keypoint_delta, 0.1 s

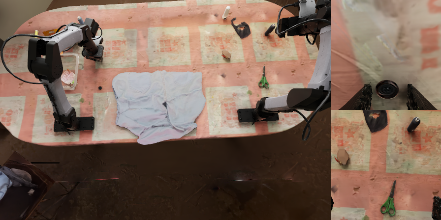R 486 699 514, -2 89 46, 100 -1 6, 94. L -382 997 552, 0 100 -1, 100 0 -8, 34. Camera 1010, -1 97 25, 100 1 0

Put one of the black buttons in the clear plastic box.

R500500500 L499501500489500502511500500
